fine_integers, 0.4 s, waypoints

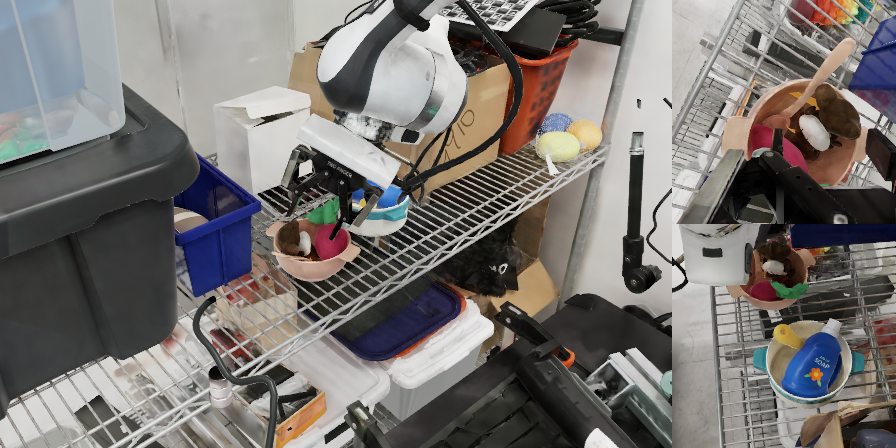R 656 -15 93, 20 37 -91, 78 50 38, 69. Camera -6 431 636, 66 -49 -56, -60 -80 0
65567,-1483,9276,14039,27165,6825,6856

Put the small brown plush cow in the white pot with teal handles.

67313,689,5697,13734,26921,7201,6836
